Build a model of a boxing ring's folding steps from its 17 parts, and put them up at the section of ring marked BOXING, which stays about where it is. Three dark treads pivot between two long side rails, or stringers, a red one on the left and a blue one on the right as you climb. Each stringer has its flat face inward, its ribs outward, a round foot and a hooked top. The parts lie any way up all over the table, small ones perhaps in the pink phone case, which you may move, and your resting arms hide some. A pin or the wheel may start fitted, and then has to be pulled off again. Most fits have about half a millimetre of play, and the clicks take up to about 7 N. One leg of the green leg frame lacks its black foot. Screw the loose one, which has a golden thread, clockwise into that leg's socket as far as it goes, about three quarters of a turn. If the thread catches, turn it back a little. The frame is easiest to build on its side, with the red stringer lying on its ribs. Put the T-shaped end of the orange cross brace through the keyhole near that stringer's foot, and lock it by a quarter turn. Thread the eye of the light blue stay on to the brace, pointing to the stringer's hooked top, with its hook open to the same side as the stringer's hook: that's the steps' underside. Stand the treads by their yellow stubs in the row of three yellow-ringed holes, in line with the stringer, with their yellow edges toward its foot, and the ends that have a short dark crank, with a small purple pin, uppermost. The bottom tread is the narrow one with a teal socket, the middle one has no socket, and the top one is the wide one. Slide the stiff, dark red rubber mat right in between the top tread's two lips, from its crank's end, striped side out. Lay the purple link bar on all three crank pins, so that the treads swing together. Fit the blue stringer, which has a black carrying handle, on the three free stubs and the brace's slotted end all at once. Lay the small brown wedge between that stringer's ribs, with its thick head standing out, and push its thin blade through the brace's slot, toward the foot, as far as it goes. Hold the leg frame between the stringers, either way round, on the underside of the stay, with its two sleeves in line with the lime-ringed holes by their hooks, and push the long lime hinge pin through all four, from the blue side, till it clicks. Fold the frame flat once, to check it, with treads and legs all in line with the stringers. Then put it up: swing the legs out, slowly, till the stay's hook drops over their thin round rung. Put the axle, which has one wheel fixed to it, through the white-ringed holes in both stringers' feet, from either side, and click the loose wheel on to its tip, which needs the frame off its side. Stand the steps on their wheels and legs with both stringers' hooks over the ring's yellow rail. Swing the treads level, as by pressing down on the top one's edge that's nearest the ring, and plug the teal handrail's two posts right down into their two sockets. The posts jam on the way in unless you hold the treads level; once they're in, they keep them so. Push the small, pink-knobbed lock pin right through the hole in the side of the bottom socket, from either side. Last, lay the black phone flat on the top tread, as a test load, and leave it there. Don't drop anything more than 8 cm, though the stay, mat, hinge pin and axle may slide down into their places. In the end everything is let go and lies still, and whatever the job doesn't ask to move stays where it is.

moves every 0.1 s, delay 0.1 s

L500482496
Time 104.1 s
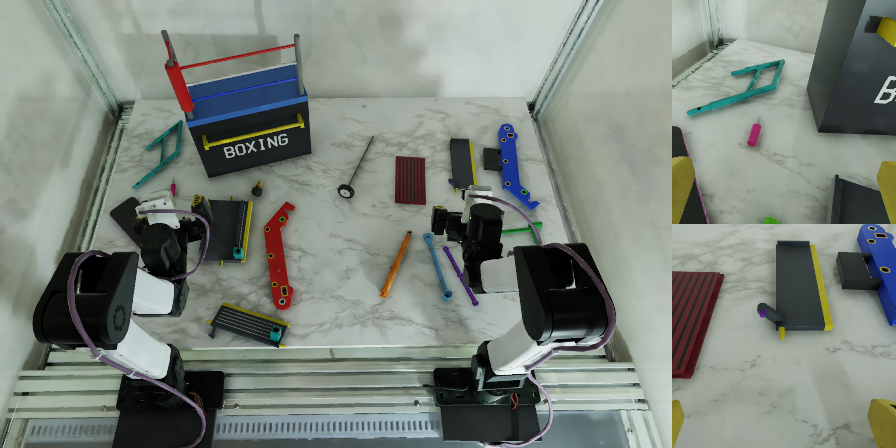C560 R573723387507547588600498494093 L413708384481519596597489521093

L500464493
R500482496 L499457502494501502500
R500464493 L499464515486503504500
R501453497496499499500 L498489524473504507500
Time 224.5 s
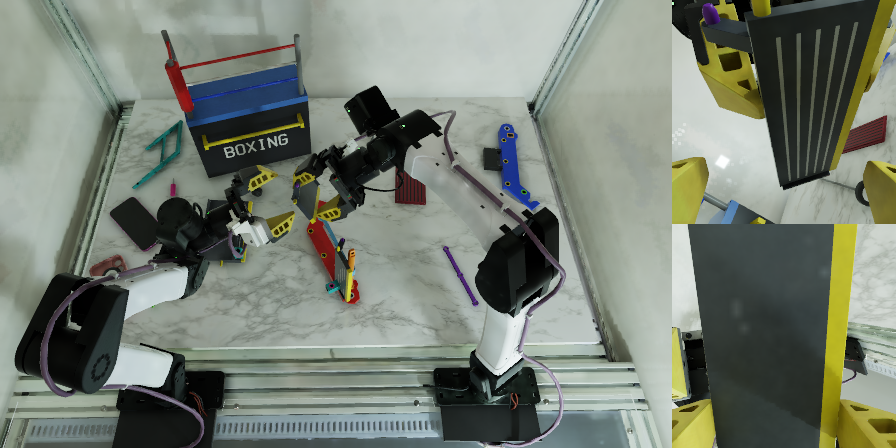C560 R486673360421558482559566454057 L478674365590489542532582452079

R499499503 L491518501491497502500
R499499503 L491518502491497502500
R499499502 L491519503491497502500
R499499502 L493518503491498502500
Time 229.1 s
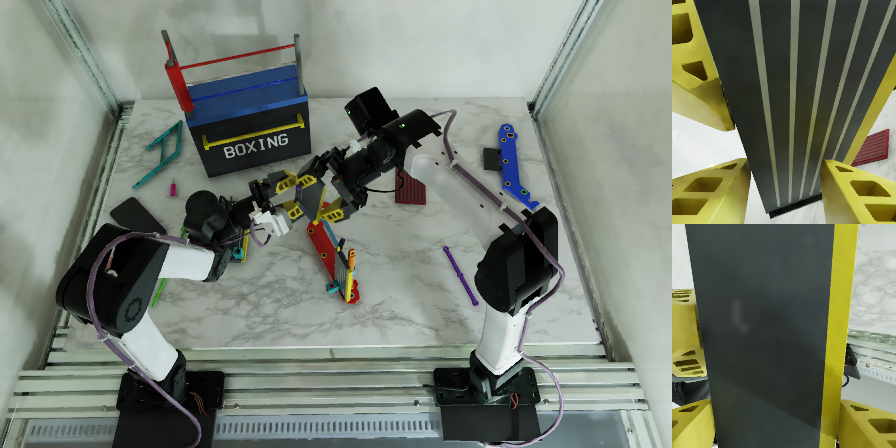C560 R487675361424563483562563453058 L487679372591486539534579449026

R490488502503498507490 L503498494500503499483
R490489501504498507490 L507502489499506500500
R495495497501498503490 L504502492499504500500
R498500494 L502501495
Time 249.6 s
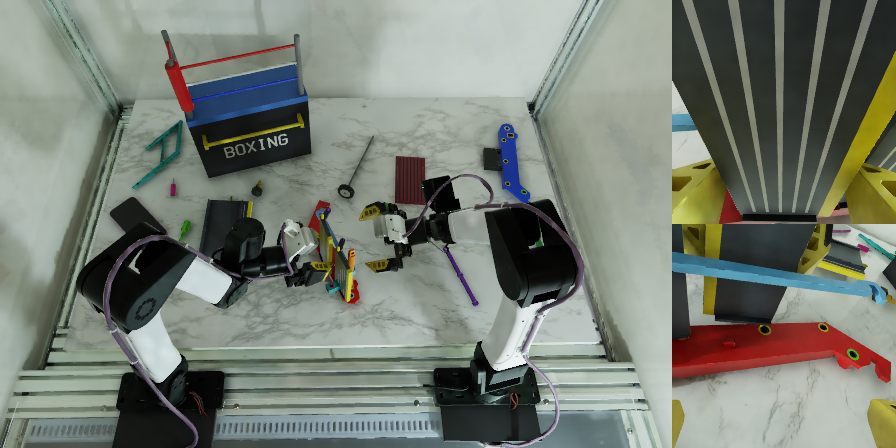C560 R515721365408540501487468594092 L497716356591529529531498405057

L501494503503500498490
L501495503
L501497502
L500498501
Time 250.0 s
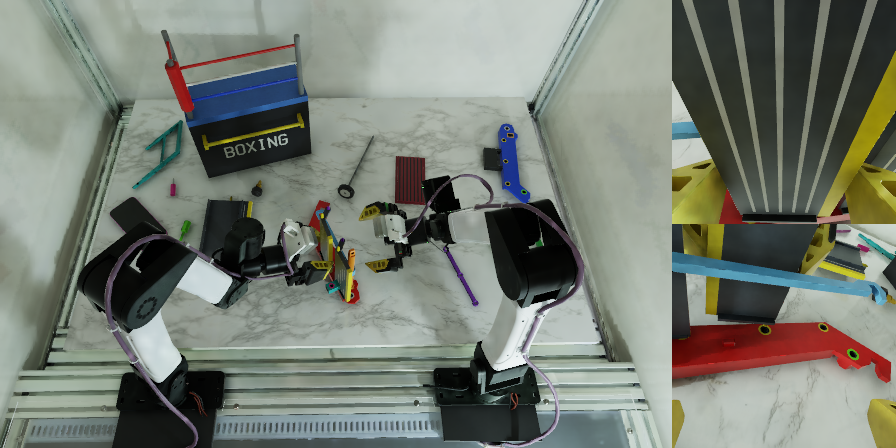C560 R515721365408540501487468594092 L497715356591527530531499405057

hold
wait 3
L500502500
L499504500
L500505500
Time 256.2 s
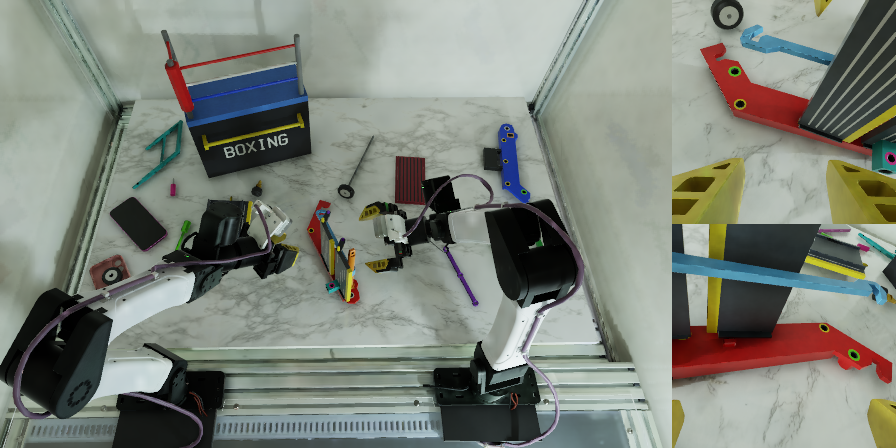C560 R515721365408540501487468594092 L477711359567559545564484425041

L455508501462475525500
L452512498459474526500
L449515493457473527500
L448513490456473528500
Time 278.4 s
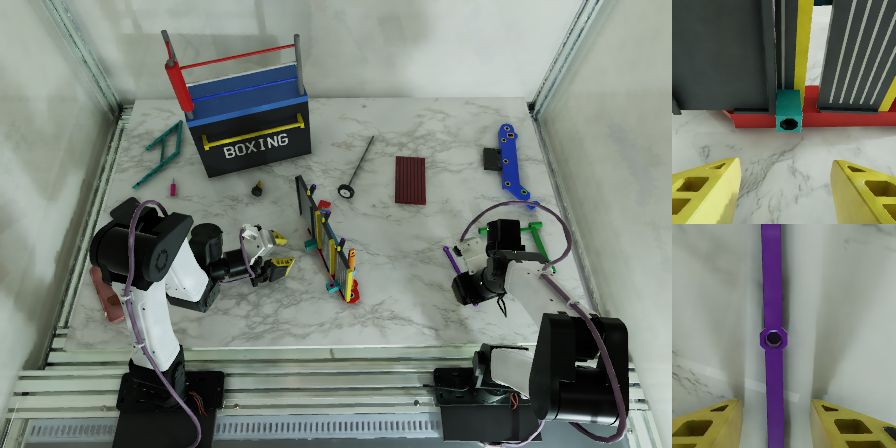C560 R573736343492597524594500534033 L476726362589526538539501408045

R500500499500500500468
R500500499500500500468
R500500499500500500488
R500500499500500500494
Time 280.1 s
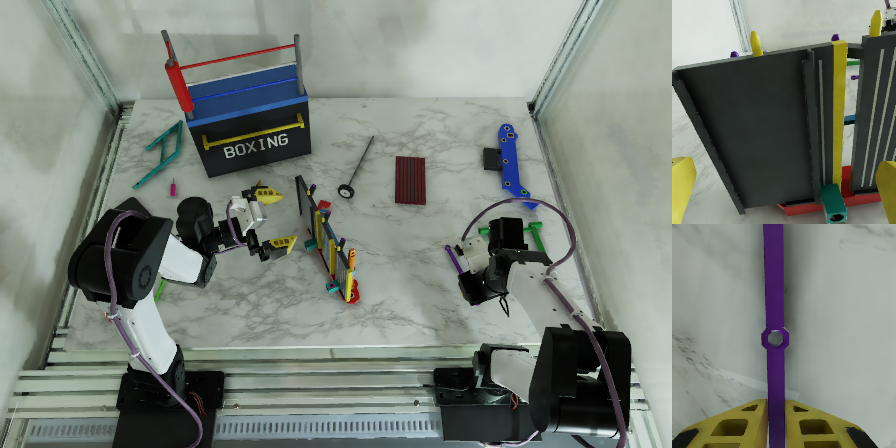C560 R573730342492596525594499534007 L477702371595505532531517406092

R475441525496498501494 L505473495504513496500
R463449529493499501494 L504491493500509499500
R457456529493500500494 L503495496500506499500
R452459526494502499494 L503495498501505499500
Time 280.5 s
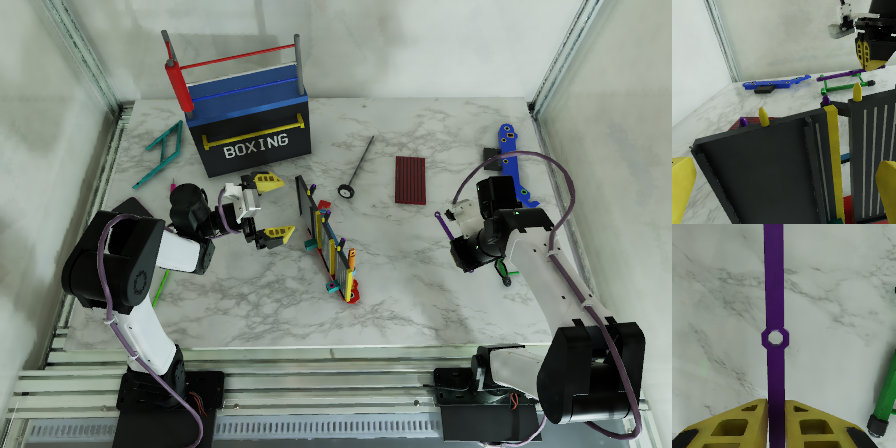C560 R564712354489596527592499540007 L478693371597499523523521405092

R450459524495503499494 L502495499501504500500
R445461521495504499494 L502496500501503500500
R443464517496505499494 L501498501
R440469510496504498494
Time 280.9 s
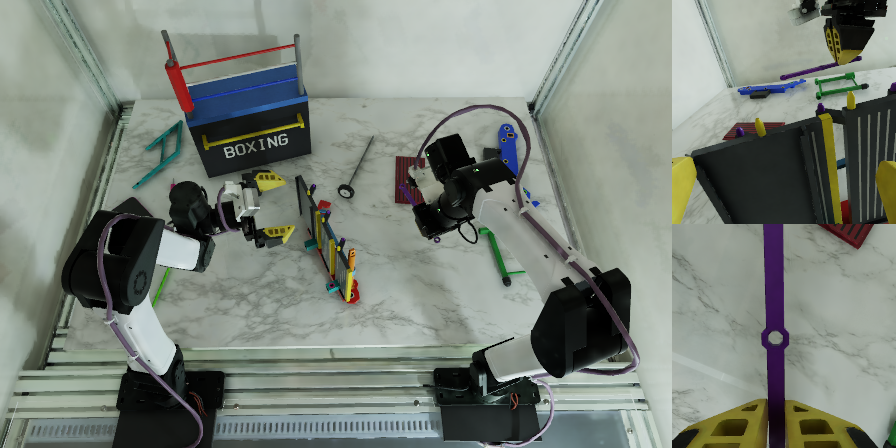C560 R544699363488596525590500543007 L478692370598498520520522404092

R439472505497504498494 L500502501
R438475498497504498494 L500503501
R437478494497504498494 L500503501
R437481487498504498494 L500502501
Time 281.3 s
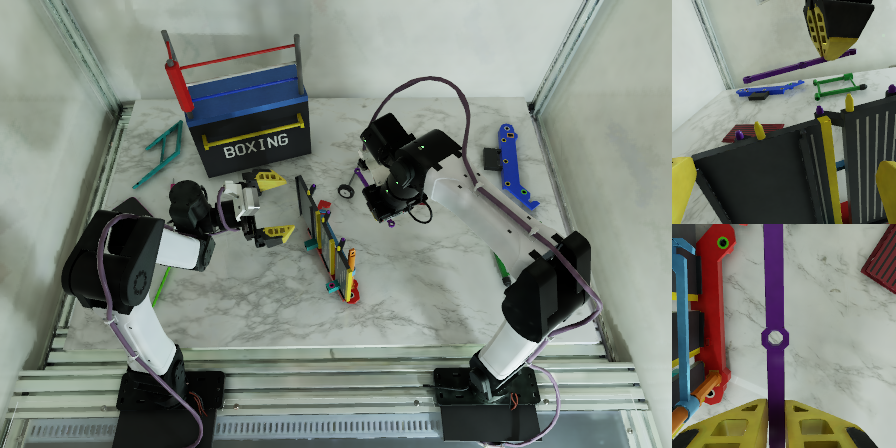C560 R520690365487596524589501545007 L478692370598498519519522404092

R438484482498504498494 L500502501
R459500485498505497494 L500502501
R480514491498506497494
R499517498498506496494
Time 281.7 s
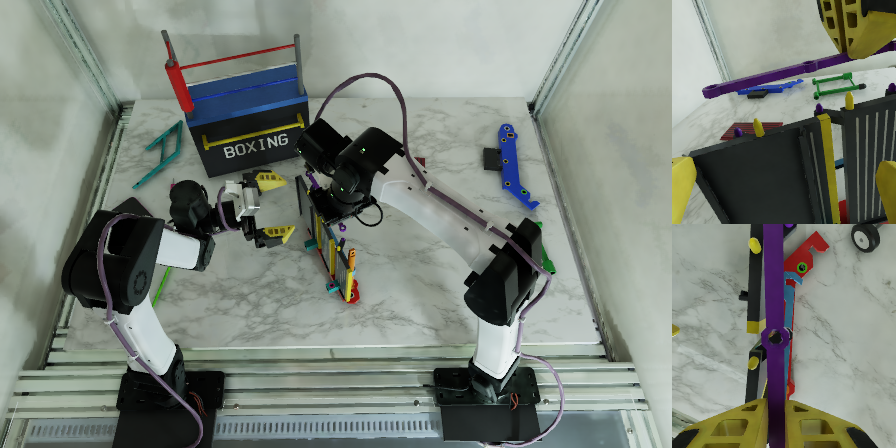C560 R499686360484596523588503547007 L478692370598498519519521404092

R505513504499505496494
R502505506501503498494
R501504506501502498494
R501504506
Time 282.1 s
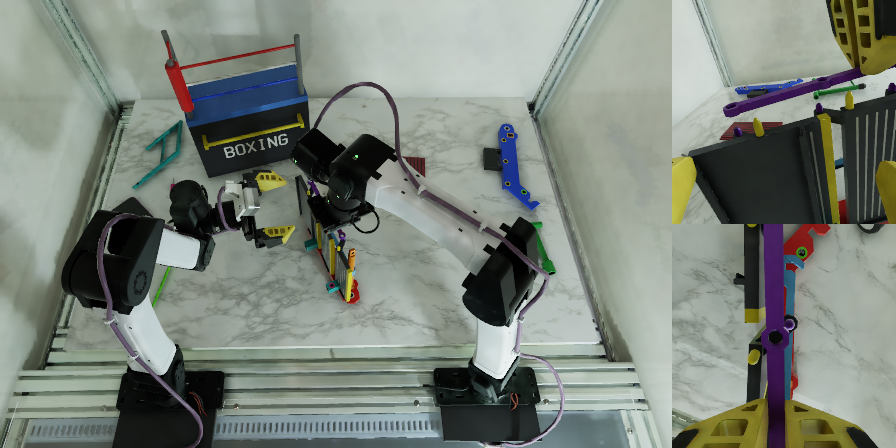C560 R499689358488597522590501544007 L478692370598498519519521404092

R501504506
R500504505
R499503504
R499501504
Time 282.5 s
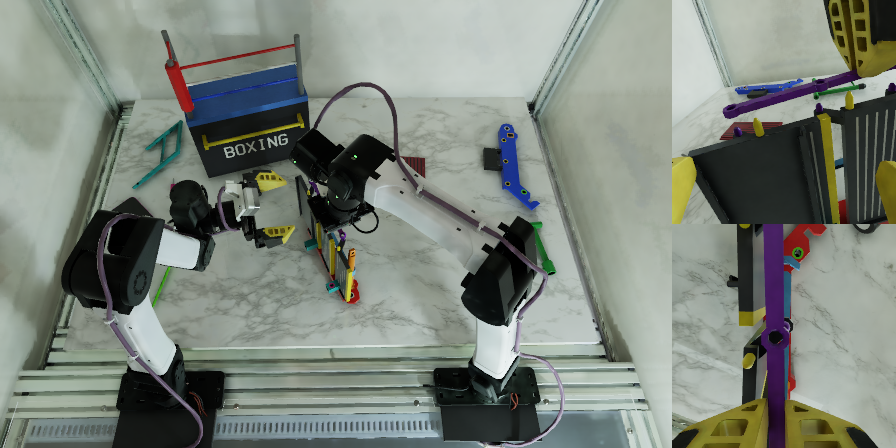C560 R500690359490597522590500544007 L478692370598498519519521404092

R499499503
R499497502
R499496502
R499496502
R499496502
R499496501
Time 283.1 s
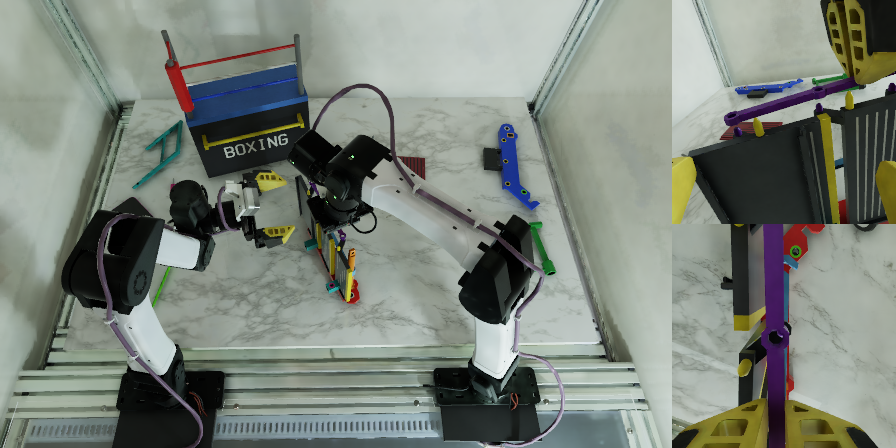C560 R500691359491597522590499543007 L478692370598498519519521404092

R499497501
hold
hold
hold
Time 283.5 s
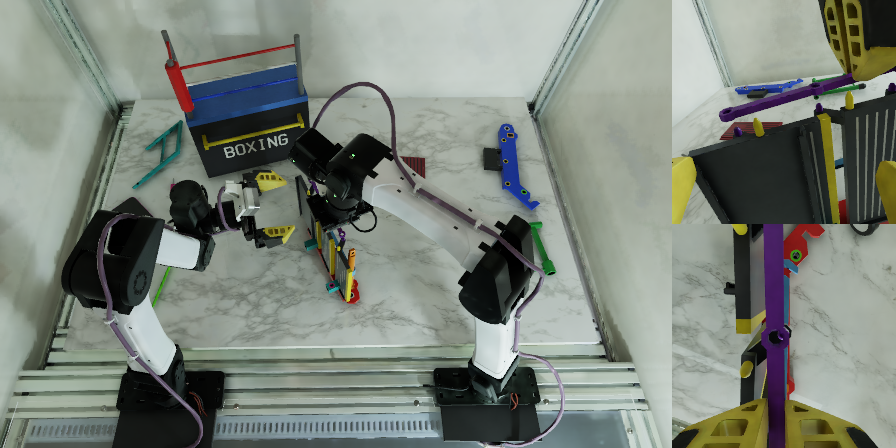C560 R499690360490597523590499543007 L478692370598498519519521404092

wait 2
R501502500501500499494
R502505500
R503507500502501498494
R504510499502501497494
R504510498501501497494
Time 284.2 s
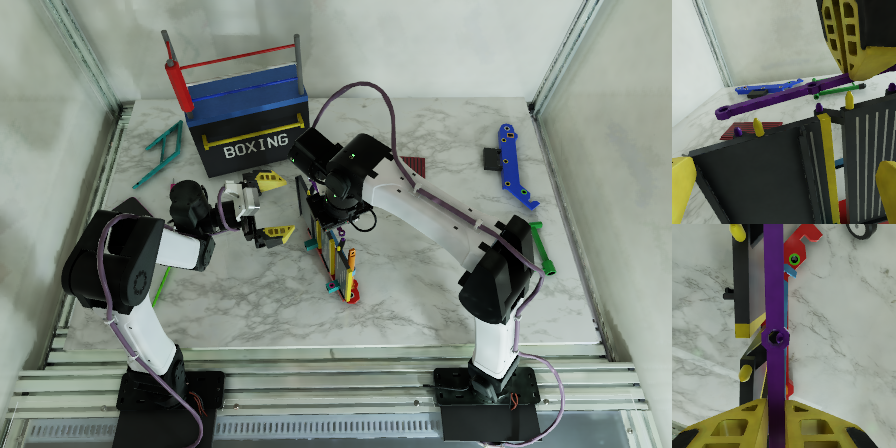C560 R499690360490597524590498543007 L478692370598498519519521404092

R503507497
R502505497
R502505496
R502505496
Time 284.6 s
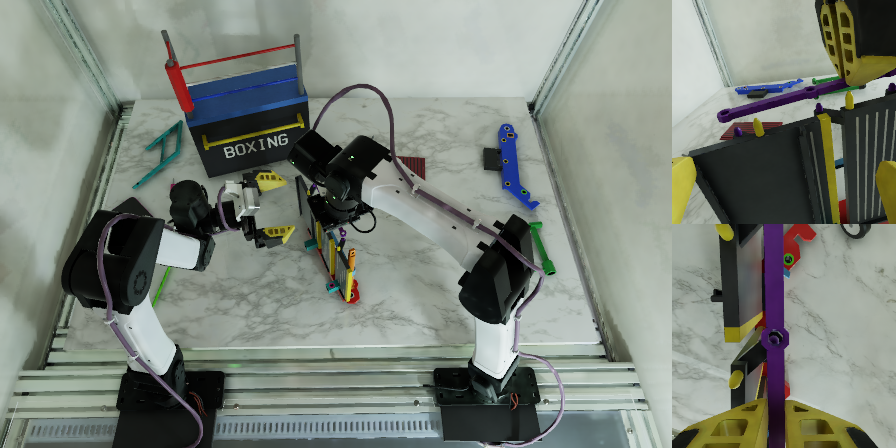C560 R500691361492597525591497542007 L478692370598498519519521404092

R502505496
R502503497
R501500498
R500498498
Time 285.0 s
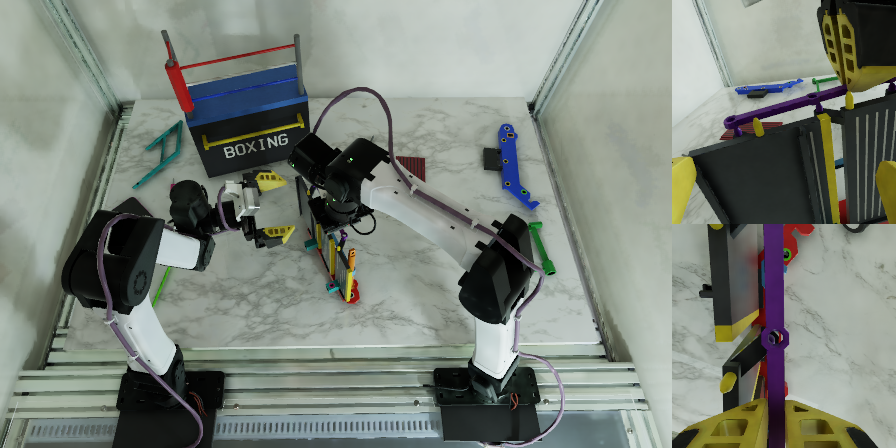C560 R501693360493597524591496541007 L478692370598498519519521404092

R501498497
R501498497
R501497497
R500497498
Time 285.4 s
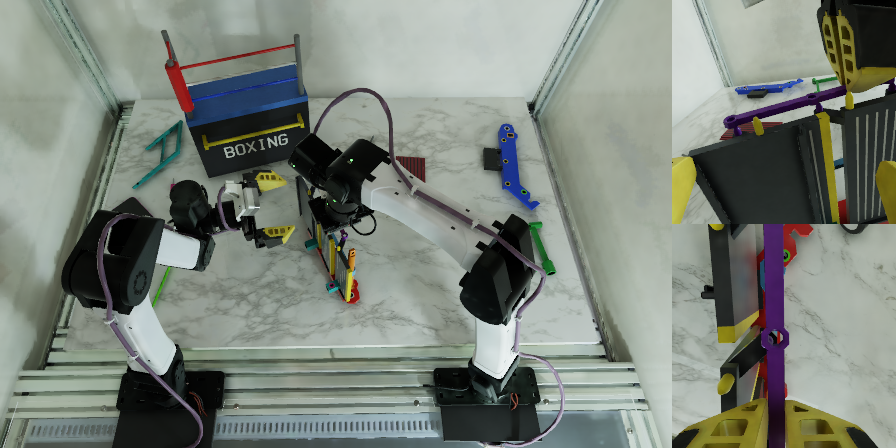C560 R501693361493597525591496541007 L478692370598498519519521404092

R500498498
R500498498
R500498498
hold
hold
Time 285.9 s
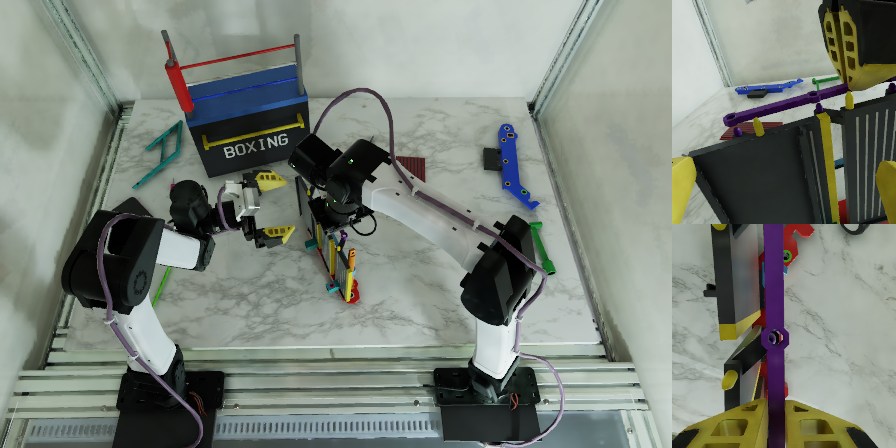C560 R501693360493596525591496541007 L478692370598498519519521404092

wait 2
R500494498
R498489497500499500494
R498489498
R498490500
R499495500
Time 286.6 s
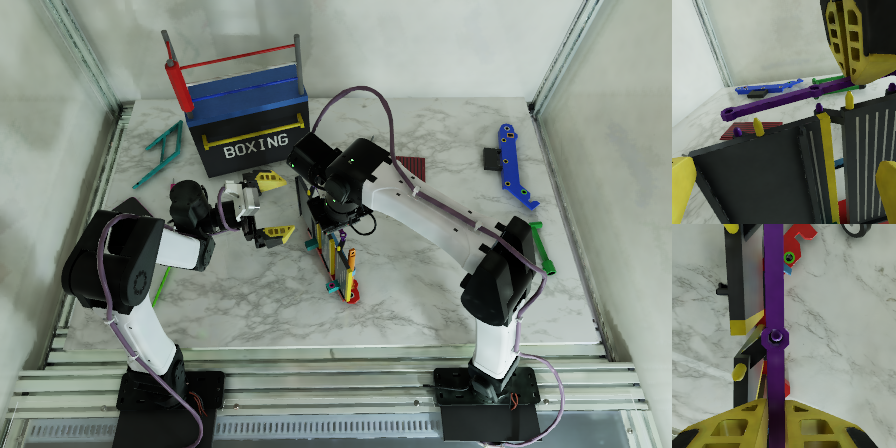C560 R500691360492596526591496542007 L478692370598498519519521404092

R500495501
R499495501
R499495501
R499497501
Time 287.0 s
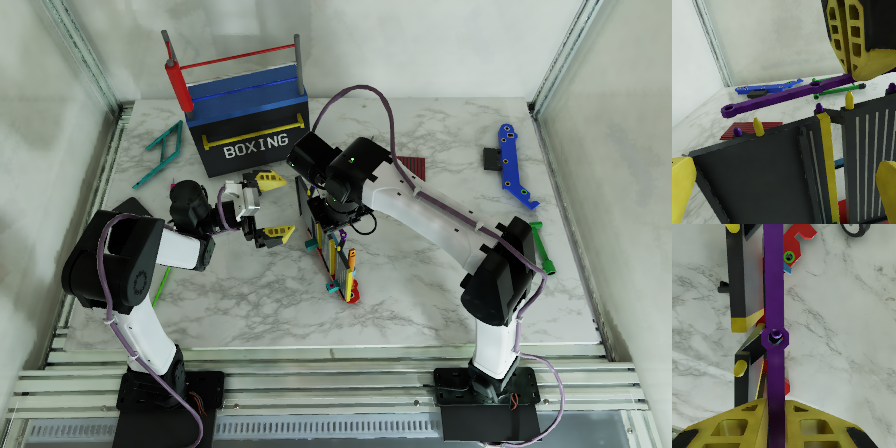C560 R500690360492596526591496542007 L478692370598498519519521404092

hold
R500502500
R500502501
R499502501
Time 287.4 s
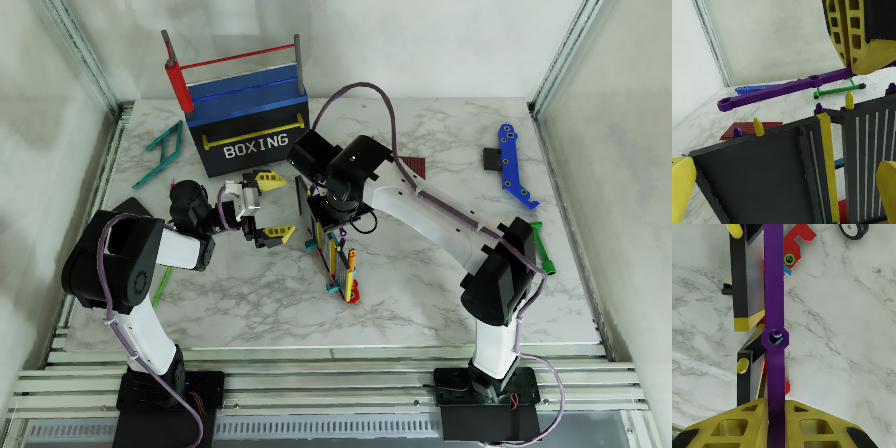C560 R500689360492596526591497542007 L478692370598498519519521404092

R499503501
R499503501
R500503501
R499503501
R500503501
R500506501
R499509501
R500512501
R501513500
R500512500
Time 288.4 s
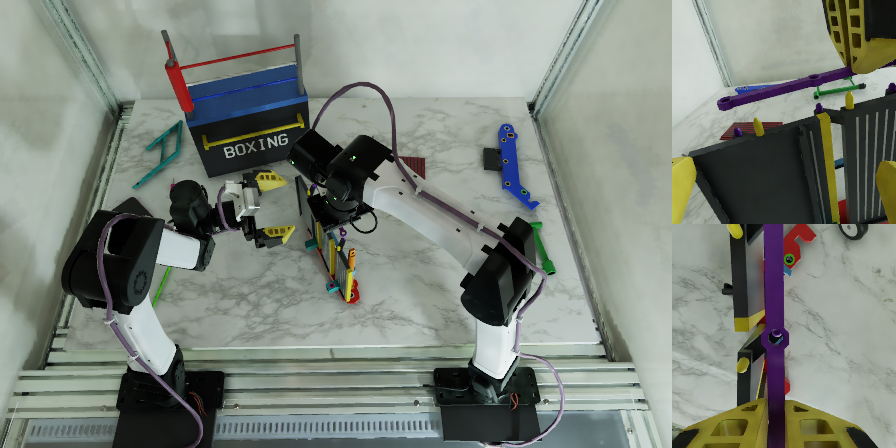C560 R500689359492596526591496542007 L478692370598498519519521404092

R499509501
R498507502
R498507502
R498507502
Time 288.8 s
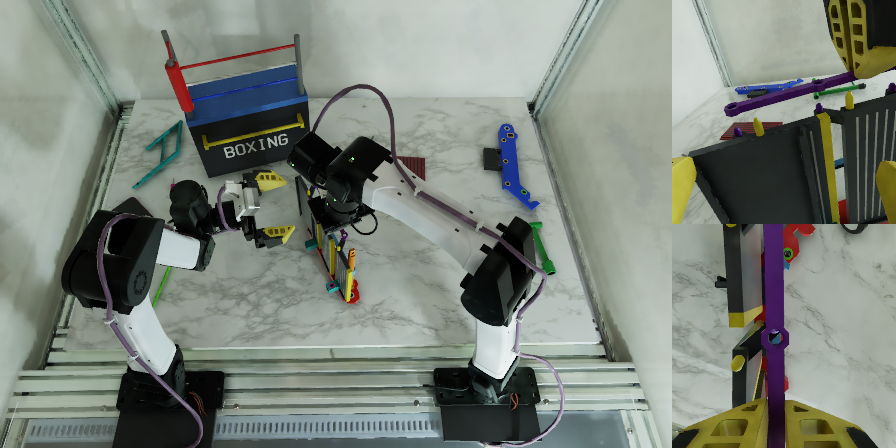C560 R501690359493597525591496542007 L478692370598498519519521404092

R498506502
R498503502
R498501502
hold
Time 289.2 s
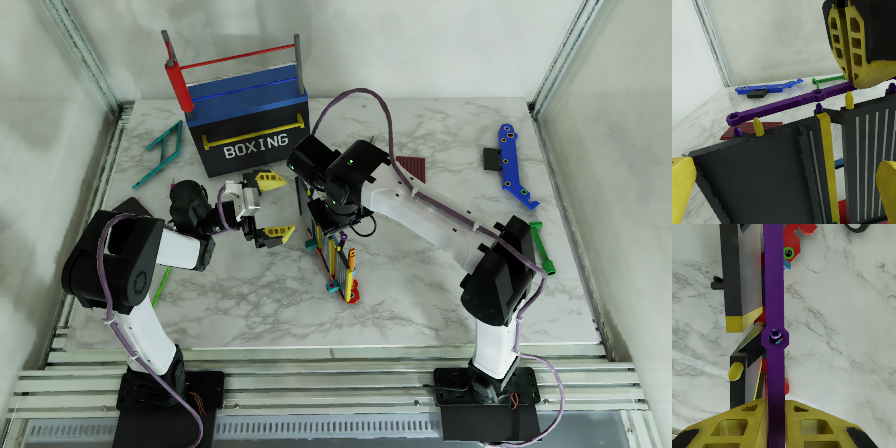C560 R500692359493597525591496542007 L478692370598498519519521404092

hold
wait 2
R501501500
R501503500
R501505500
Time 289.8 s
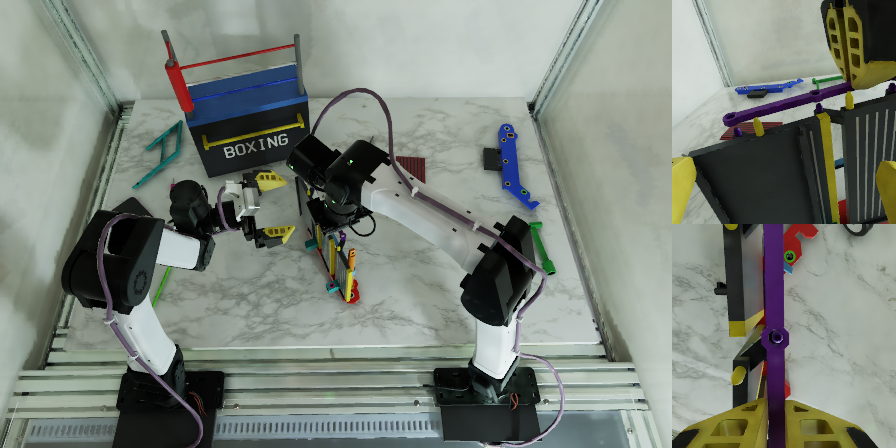C560 R500692360492596525591496542007 L478692370598498519519521404092

R501505500
R500503501
R500502501
R500503500
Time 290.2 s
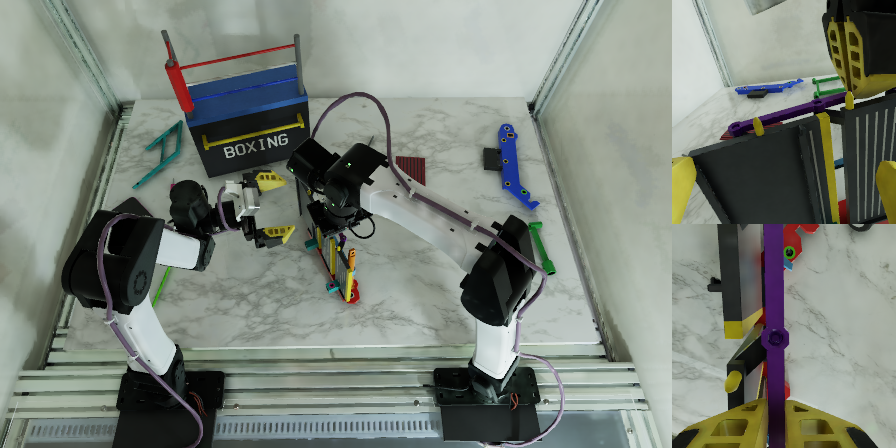C560 R500694360493597525591496542007 L478692370598498519519521404092

R501505500
R501503499
R503503498
R504504498
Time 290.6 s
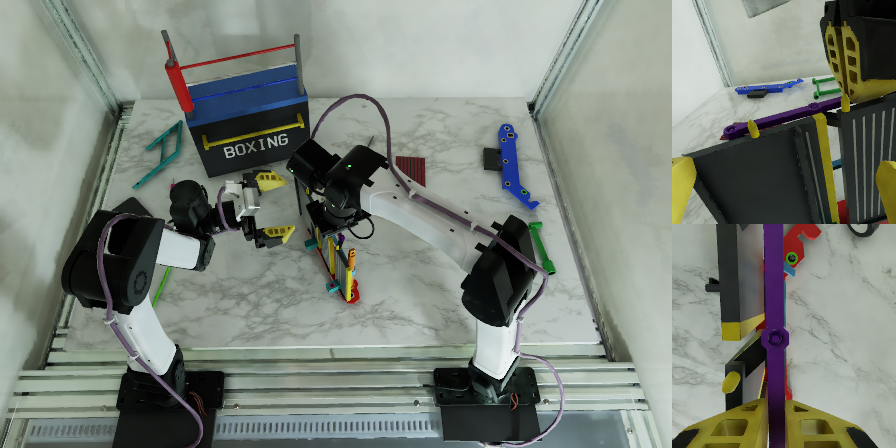C560 R499695360491596526591497542007 L478692370598498519519521404092

R504504497
R504504497
R504504497
R503504497
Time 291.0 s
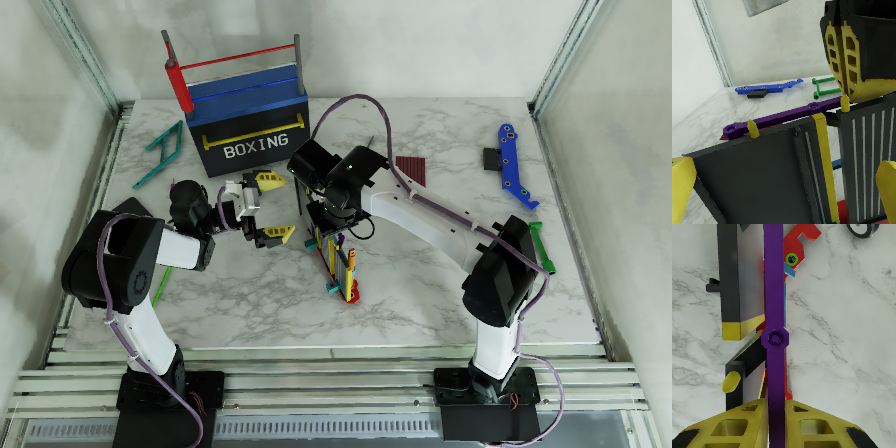C560 R499695360491596527591497542007 L478692370598498519519521404092

R503503498
R502503498
R502503498
R502503498
R502503498
R502503498
R502503498
R502503498
R502503498
R502503498
R501502499
R500501501500500500494
R500501500500500500514
R500501500500500500508
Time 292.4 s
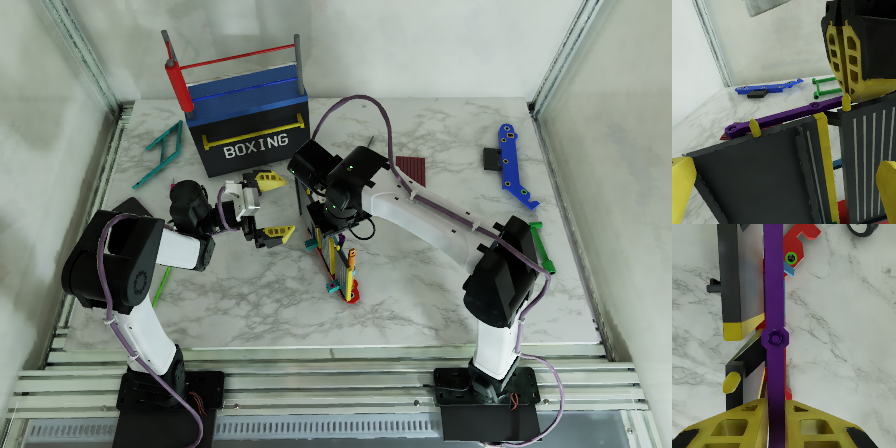C560 R500695360491596527591497542008 L478692370598498519519521404092

R500500500500500500505
R497494503
R496493504
R496493503
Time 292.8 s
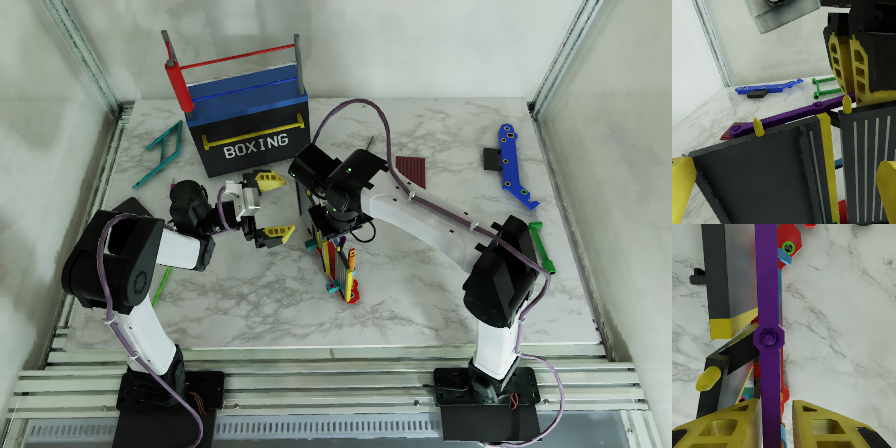C560 R501697359493597525591495542015 L478692370598498519519521404092

R496493503
R496493503
R496493504
R497494503
R499497501
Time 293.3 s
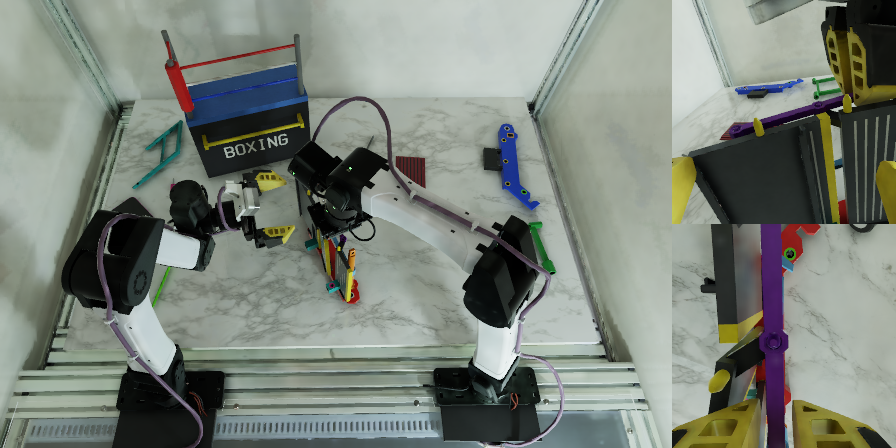C560 R500696360492596526591496542015 L478692370598498519519521404092

hold
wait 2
R501495498
R501490497
R502485495
